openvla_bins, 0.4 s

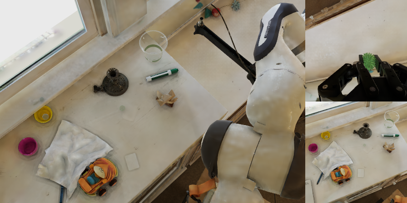R 444 -206 1110, -7 0 100, -94 32 -7, 29. Camera 1228, 0 -37 -93

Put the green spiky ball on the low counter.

139 139 163 139 118 126 1
